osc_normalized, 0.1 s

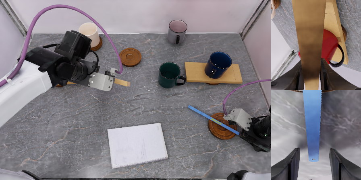R 165 -454 16, -1 0 -100, 83 -55 -1, 37. L 379 200 186, 52 -2 -86, -82 27 -50, 16. Camera 1 -5 718, 49 0 -87, 0 -100 -1

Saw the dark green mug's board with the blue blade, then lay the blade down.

[-0.002, 0.001, -0.001, 0.000, 0.000, 0.000, 0.16, -0.057, 0.069, 0.035, -0.009, 0.063, -0.024, 1.00]
